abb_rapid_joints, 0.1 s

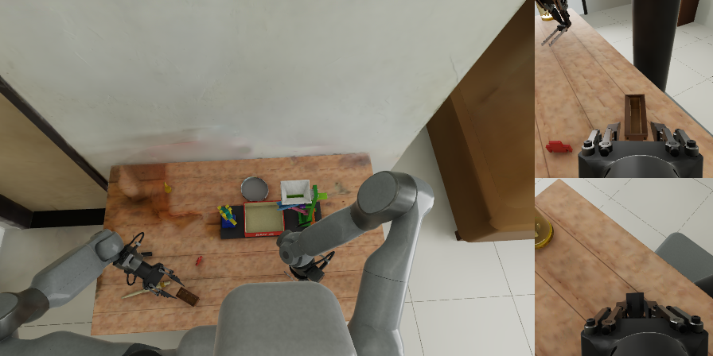R joints 53 74 -124 121 -27 36 -33, 211 -181 48, -24 -24 -94, -69 73 -1, 25. L joints 152 15 -79 -93 -30 -38 63, 228 275 63, -39 -67 -64, -86 51 -1, 46. Camera 48 -18 1272, 44 -2 -90, -4 -100 0
T_ROB_R: MoveAbsJ [53.1,73.6,-123.6,121.4,-26.9,35.7,-32.9], vmax, fine, tool0;
T_ROB_R: g_MoveTo 25.0;
T_ROB_L: MoveAbsJ [151.5,14.8,-79.1,-93.2,-30.4,-37.8,63.3], vmax, fine, tool0;
T_ROB_L: g_MoveTo 45.5;

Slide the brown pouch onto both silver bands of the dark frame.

T_ROB_R: g_MoveTo 0.0;
T_ROB_L: MoveAbsJ [152.3,15.4,-78.9,-93.3,-29.7,-37.7,62.0], vmax, fine, tool0;
T_ROB_L: g_MoveTo 45.4;
